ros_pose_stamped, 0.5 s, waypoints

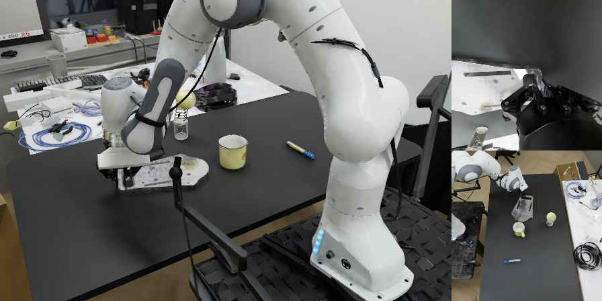R 554 352 22, 21 5 -98, 22 97 10, 18. Camera -427 556 683, 75 -43 -50, -50 -87 0
pose: {position: {x: 0.5540, y: 0.3523, z: 0.0219}, orientation: {x: 0.115, y: 0.987, z: 0.037, w: 0.101}}
gripper: {position: 0.0175}

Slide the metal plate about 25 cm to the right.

pose: {position: {x: 0.5576, y: 0.3541, z: 0.0231}, orientation: {x: 0.108, y: 0.988, z: 0.040, w: 0.104}}
gripper: {position: 0.0000}
